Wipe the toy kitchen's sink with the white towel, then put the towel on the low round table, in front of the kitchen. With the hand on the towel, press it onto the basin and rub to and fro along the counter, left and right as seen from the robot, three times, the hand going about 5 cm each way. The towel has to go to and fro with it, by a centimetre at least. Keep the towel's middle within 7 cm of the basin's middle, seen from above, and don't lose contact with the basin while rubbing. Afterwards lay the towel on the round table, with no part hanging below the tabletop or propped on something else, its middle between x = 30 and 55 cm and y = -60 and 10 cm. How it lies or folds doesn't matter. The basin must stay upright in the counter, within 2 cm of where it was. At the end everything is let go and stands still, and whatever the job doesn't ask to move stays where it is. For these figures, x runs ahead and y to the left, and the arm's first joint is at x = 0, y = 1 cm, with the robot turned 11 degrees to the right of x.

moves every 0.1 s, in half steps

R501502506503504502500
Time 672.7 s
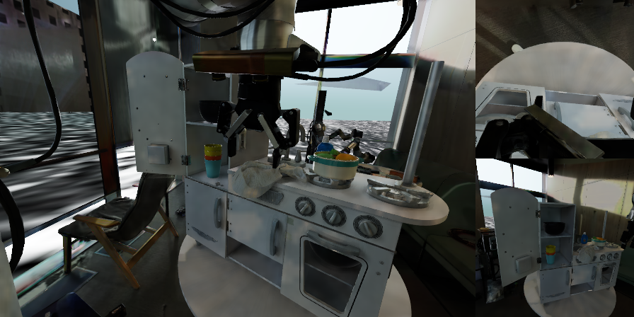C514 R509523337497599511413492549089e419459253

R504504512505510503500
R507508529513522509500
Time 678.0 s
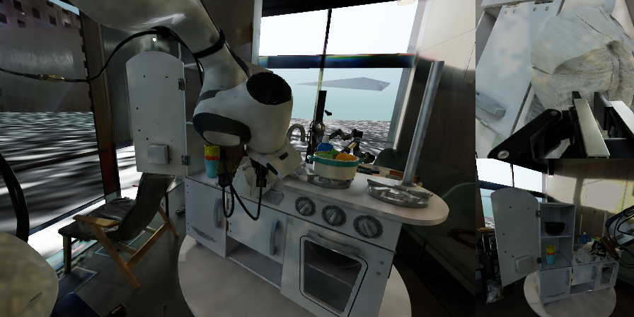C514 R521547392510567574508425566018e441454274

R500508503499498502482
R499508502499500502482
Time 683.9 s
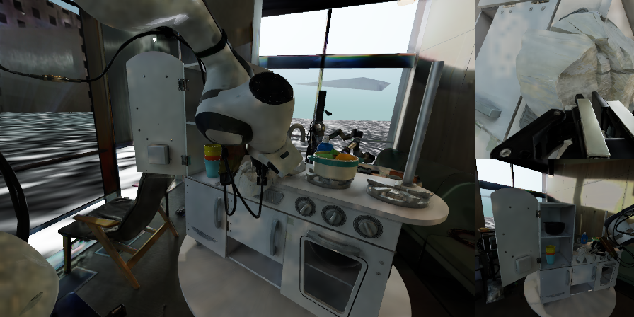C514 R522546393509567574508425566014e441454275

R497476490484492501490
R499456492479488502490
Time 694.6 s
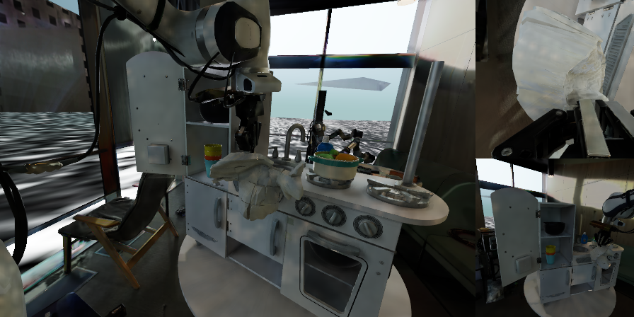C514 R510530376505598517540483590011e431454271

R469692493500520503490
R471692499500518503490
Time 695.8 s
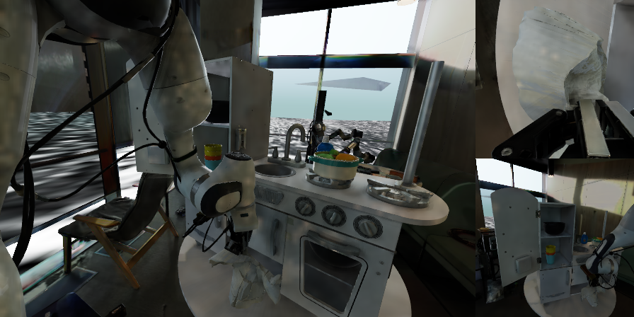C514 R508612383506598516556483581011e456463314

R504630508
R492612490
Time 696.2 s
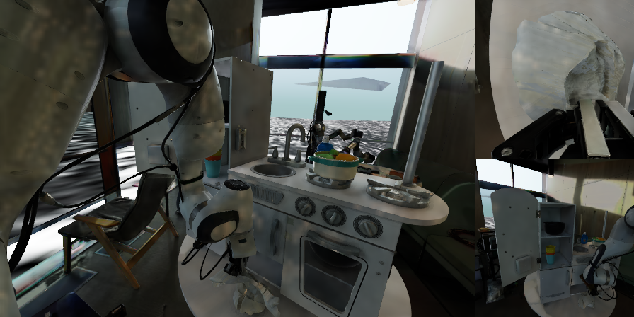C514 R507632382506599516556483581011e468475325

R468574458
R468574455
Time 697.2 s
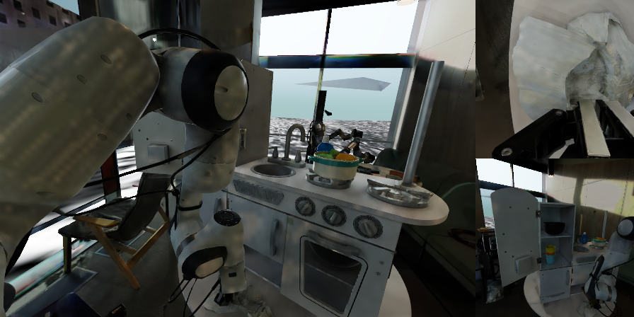C514 R501650375506598516557483580011e480488330

R499498494
R497498493
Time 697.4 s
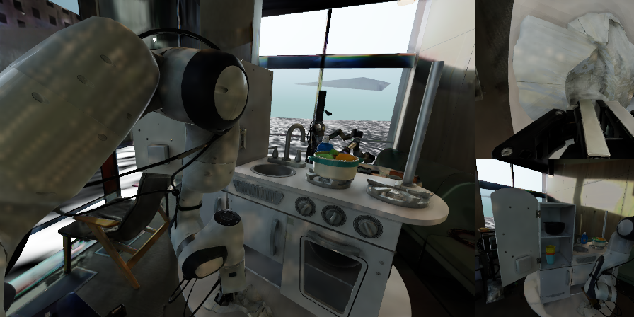C514 R502650375506598517557483581011e480488330

R497498493
R497498493
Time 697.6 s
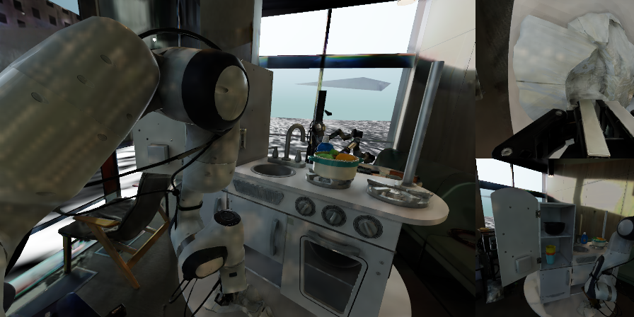C514 R502650375506598517556483581011e480488330

R497498493
R497498493
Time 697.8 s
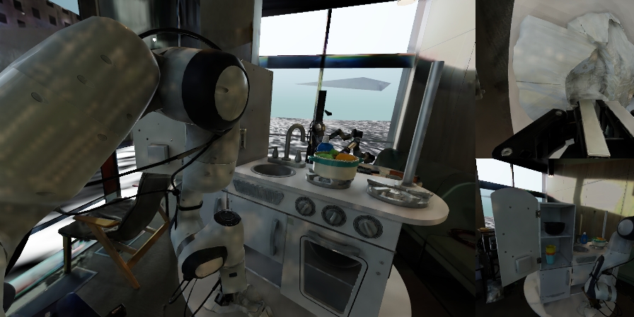C514 R502650375506598517556483581011e480488330

R496498495
R496498495
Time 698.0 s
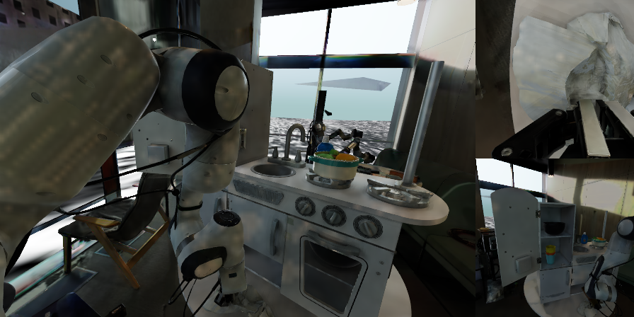C514 R502650374506598516556483581011e480488330

R497498498
hold
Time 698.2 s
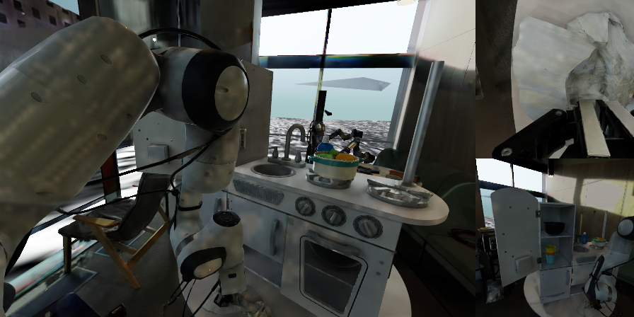C514 R501650374506598516556483581011e480488330

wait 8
R505498503
R509498509
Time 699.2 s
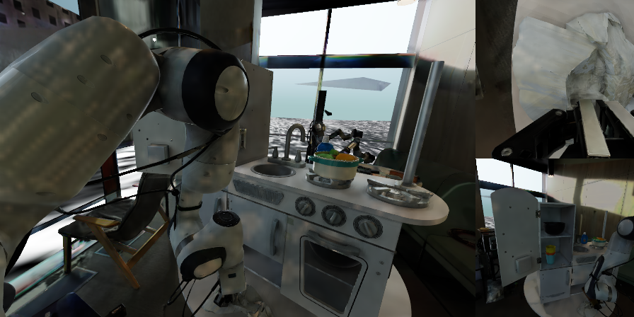C514 R501650374506598516556483581011e480488330

R519500518
R528502527
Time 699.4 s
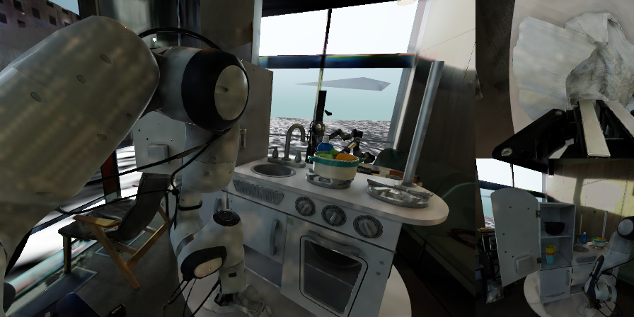C514 R502650375506598517556482581011e480488330

R529504528
R524508524
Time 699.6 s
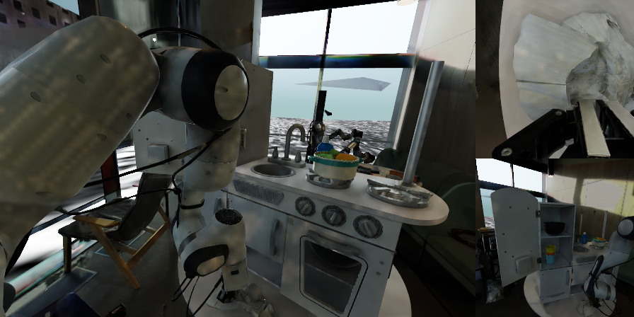C514 R504649377507598518556481581011e480488330

R516510516
R510512510
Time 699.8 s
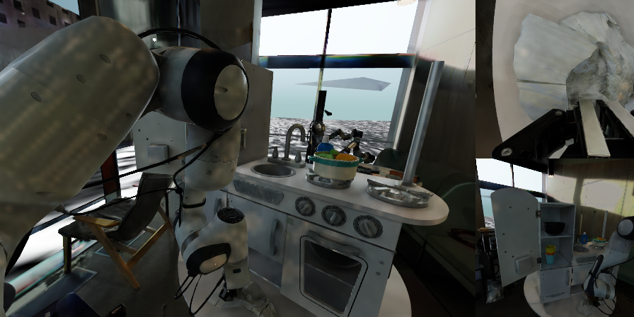C514 R505649378507598518556481580011e480488330

R505514506
R505514503
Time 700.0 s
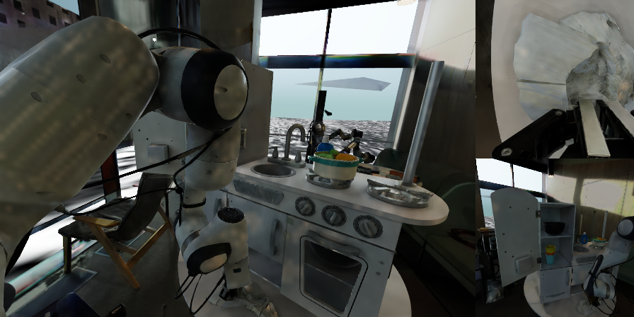C514 R505649378507598518556481580011e479488330

R505514503
R505514503
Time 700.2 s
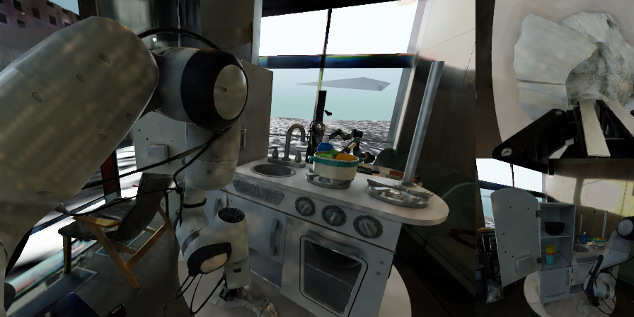C514 R505649378507598518556482581011e479488330

R504512505
R502510504
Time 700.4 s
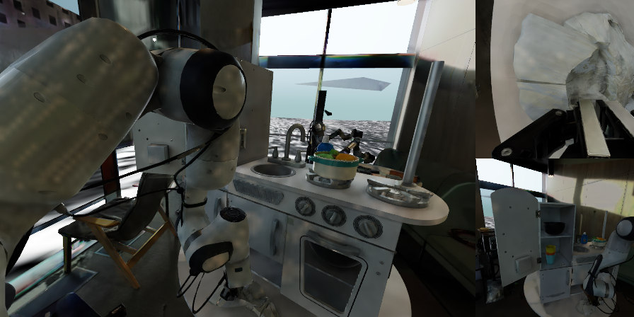C514 R505649378506598517556483581011e479489331

R502508501
R500506500
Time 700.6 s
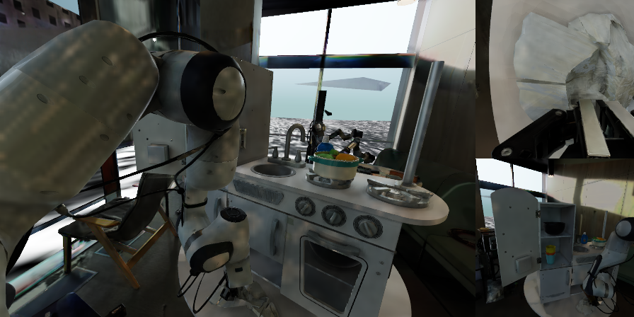C514 R506650379506598516556483581011e479489331

hold
hold
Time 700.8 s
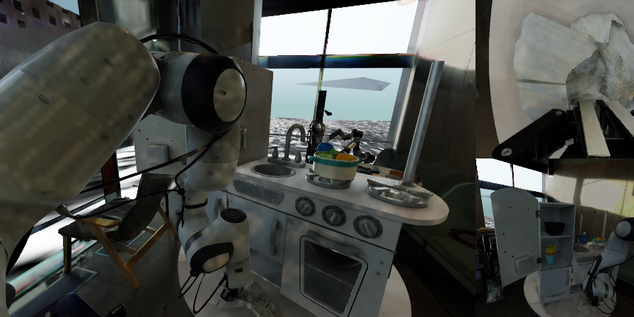C514 R506651379506599516556483581011e479489331

hold
hold
hold
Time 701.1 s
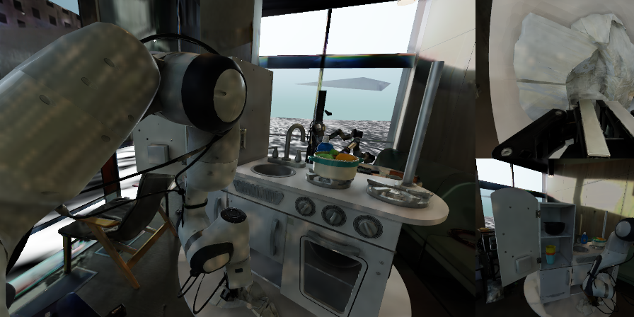C514 R506651379506599516556483581011e479490332

R501498498500500500526
R501498498500500500526
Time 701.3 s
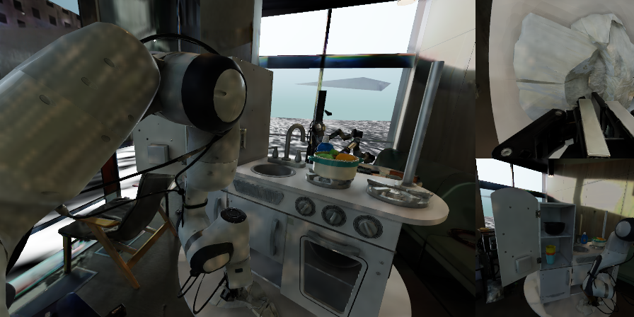C514 R506651379506599516556483581011e479490332

R501498498500500500526
R500498500500500500524
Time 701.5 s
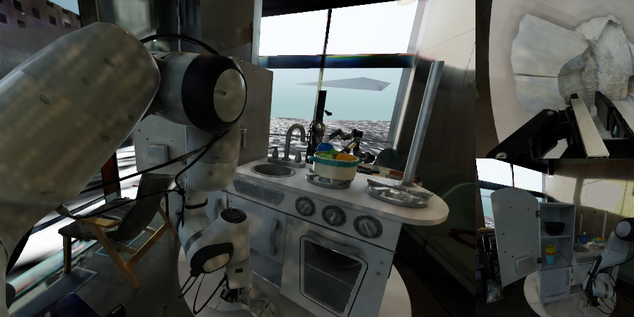C514 R506651379506599516556483581024e479490332

R500498500502500501514
hold
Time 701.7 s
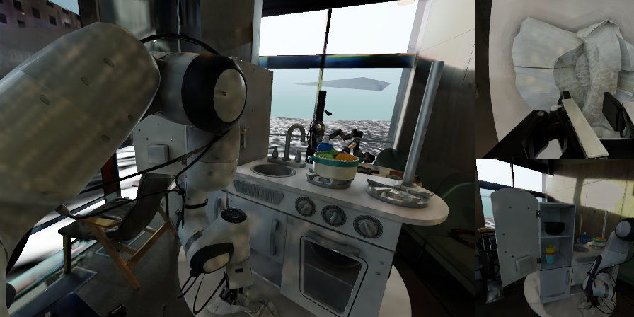C514 R506651379506599516556483581038e479490331

hold
hold
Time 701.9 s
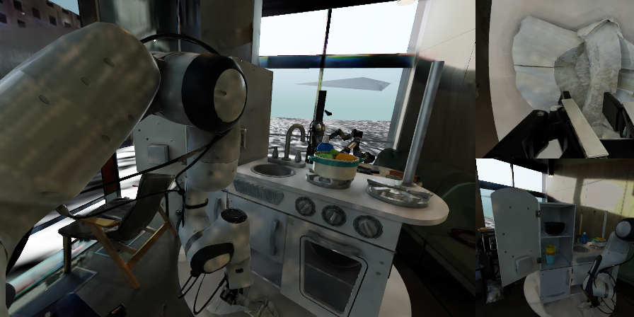C514 R506651378506599516556483581038e479490331

hold
R496498502
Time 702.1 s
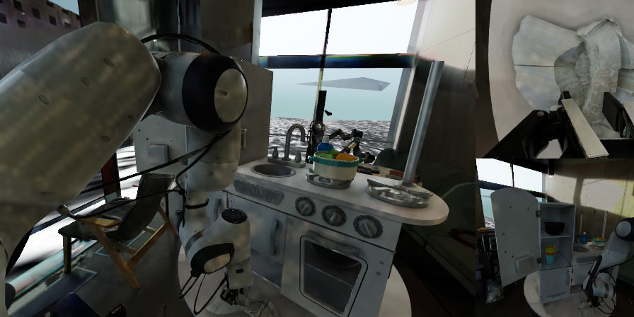C514 R506651378506598516556483581038e479490331

R496498502
hold
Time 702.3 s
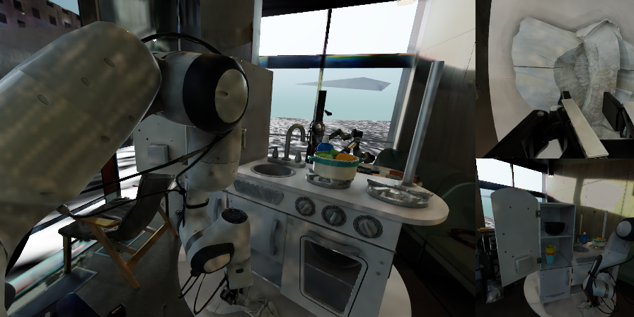C514 R506650379505598517556483581038e480489331

hold
R498490499
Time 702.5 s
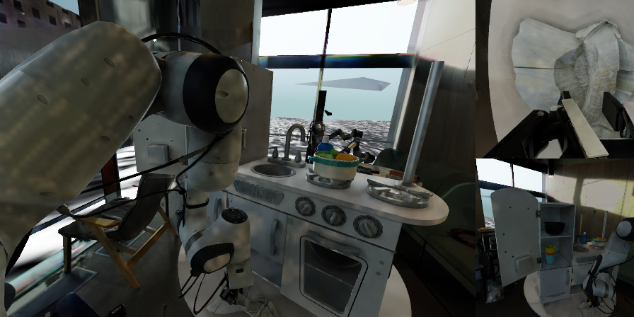C514 R506650379505598517556483581038e480489331

R498480499
R500452497
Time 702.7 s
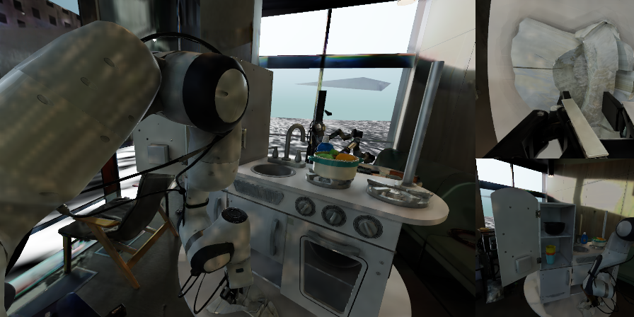C514 R506650379505598517556483581038e479489330

R497424493
R493386483497500500540
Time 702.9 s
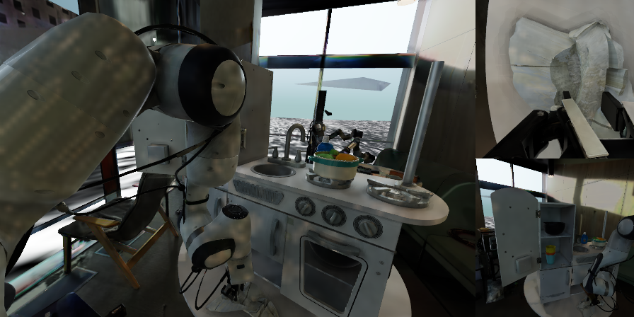C514 R507646380505598518556482581039e478486329

R488356472497500500540
R482342460497502500540
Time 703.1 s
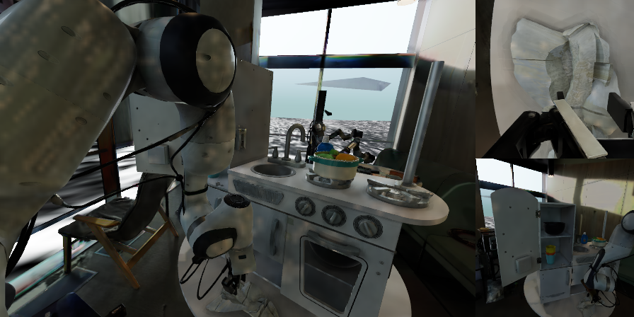C514 R507637379505598518555482582055e473479325

R476338454497502500540
R473368454497504500529
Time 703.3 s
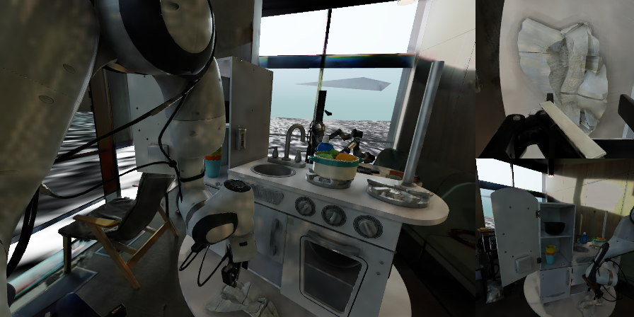C514 R507626377505598517554483582075e466470319

R474398460497504500520
R476438471497504500510
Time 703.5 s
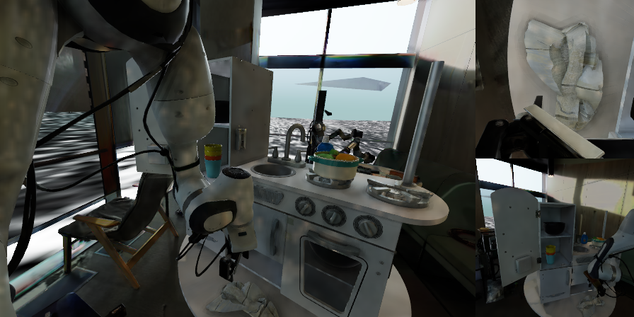C514 R506620375505598517554483582089e461466315

R482468480
R488488486
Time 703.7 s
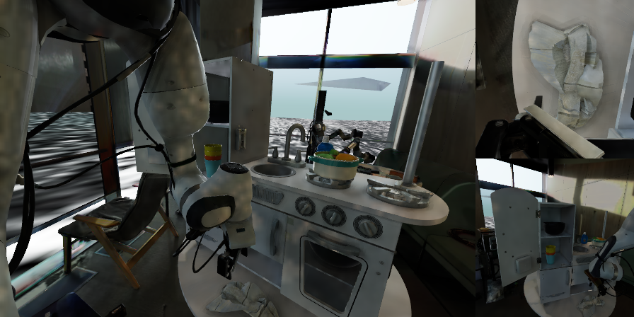C514 R505616374505598517555483582089e458463312

R492496490
R496496492
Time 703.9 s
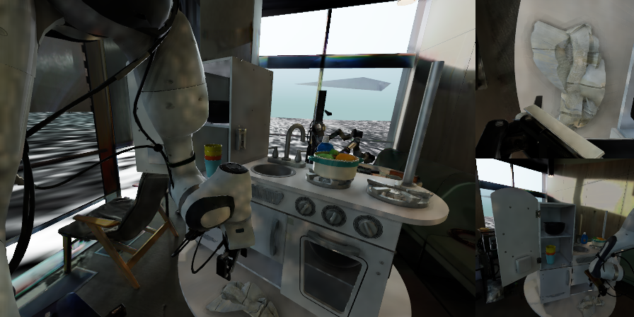C514 R504617373505598517555483582089e457463312

R495494497
R496494499
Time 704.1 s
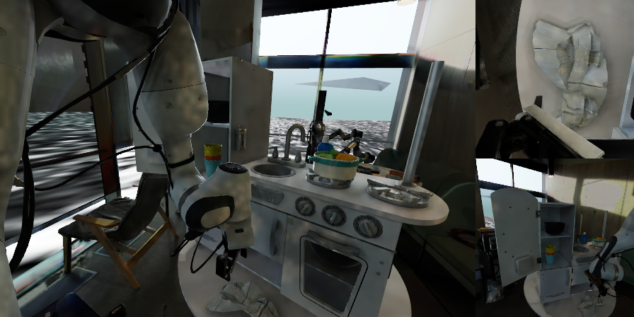C514 R504616373505599516556484582089e457463312

R497494500
R500496500
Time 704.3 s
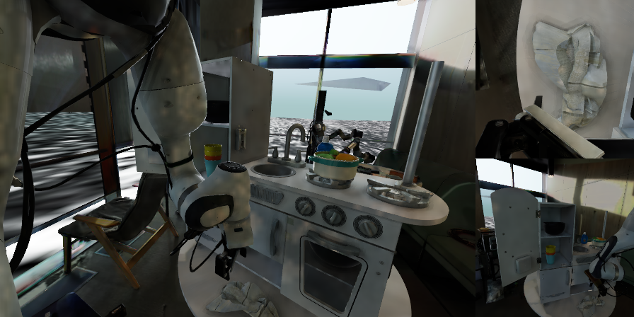C514 R504616373505599516556484581089e457463312

hold
hold
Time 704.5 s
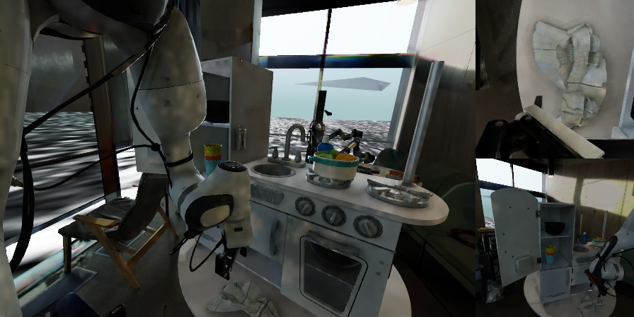C514 R504616373505599516556484581089e456463312

hold
hold
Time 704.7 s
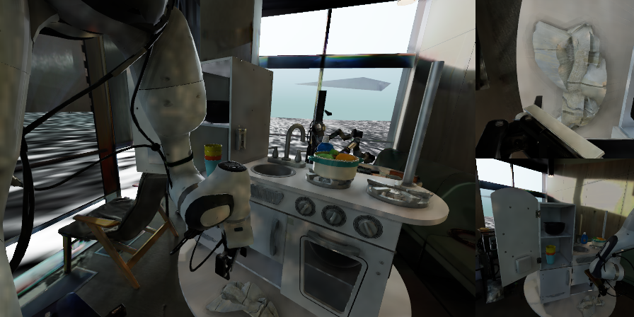C514 R504616373505599516556484581089e456463312

hold
hold
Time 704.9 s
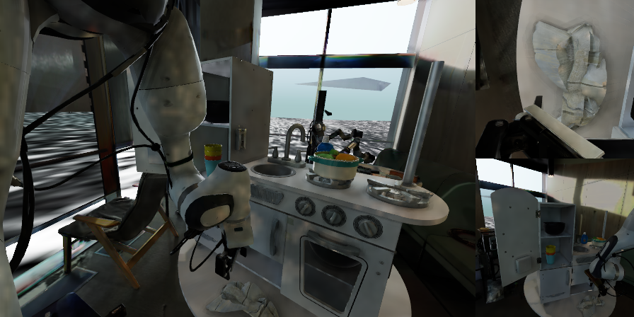C514 R504616373505599516556484581089e456463312

hold
hold
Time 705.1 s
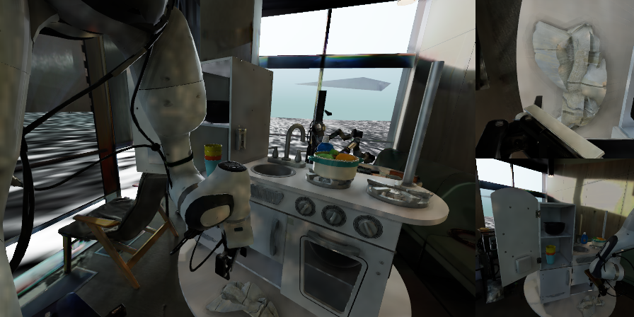C514 R504616373505599516556484581089e456463312

hold
hold
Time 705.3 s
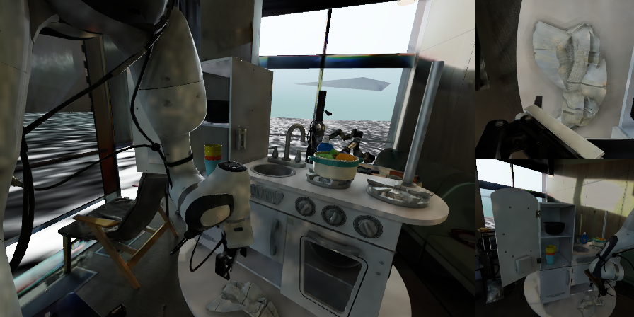C514 R504616373505599516556484581089e456463312

hold
hold
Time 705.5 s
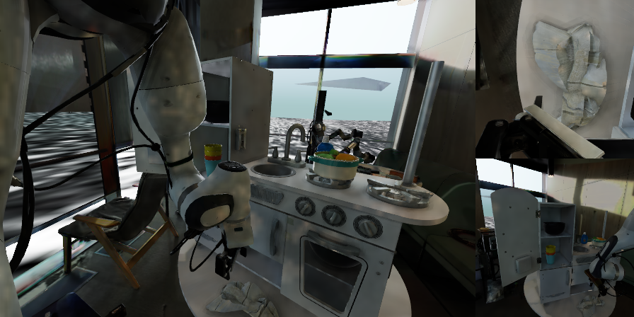C514 R504616373505599516556484581089e456463312

done
